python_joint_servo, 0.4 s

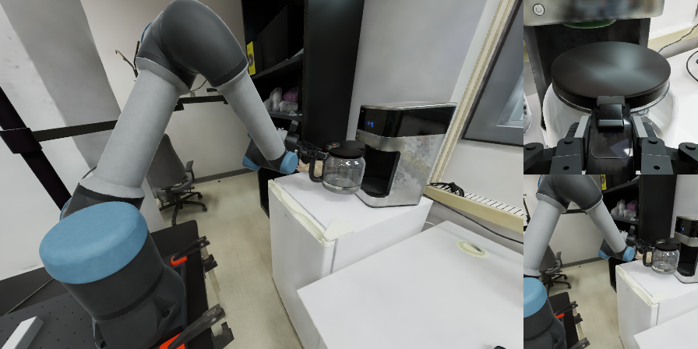R joints -157 -52 109 -199 -143 31, 629 198 197, 75 -55 -36, -59 -81 0, 28. Camera 162 -291 416, 35 84 -42, 91 -41 -7
arm.servo_j([-2.741, -0.914, 1.895, -3.467, -2.499, 0.550])
arm.gripper.move(0.028)

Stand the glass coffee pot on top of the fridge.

arm.servo_j([-2.705, -0.931, 1.949, -3.471, -2.526, 0.589])
arm.gripper.move(0.000)
